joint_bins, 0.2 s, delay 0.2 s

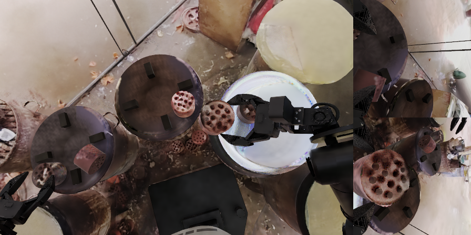R joints 13 -39 -22 -146 -15 59 68, 358 -197 254, 38 71 -60, 88 -47 0, 92. L joints 13 16 46 -132 -16 55 -80, 374 447 204, 75 -31 -59, -38 -93 0, 92. Camera 275 -87 857, 21 4 -98, -28 -95 -10

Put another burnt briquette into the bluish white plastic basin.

156 144 107 136 137 100 137 141 128 128 128 128 128 128 128 255
